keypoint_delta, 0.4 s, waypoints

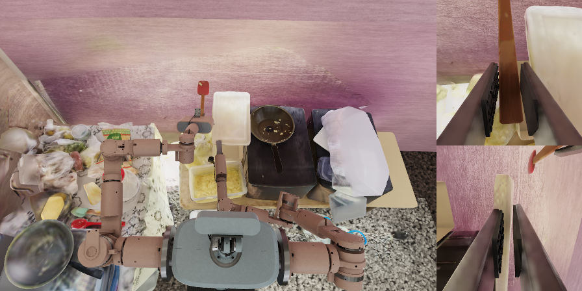R 4 1158 637, -6 -7 100, 0 -100 -7, 7. L -83 1065 739, 11 64 76, 99 -7 -8, 19. Camera 1506, 0 88 48, 100 0 0

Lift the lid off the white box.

R599402511572454490569468485 L500500500481501502518498499
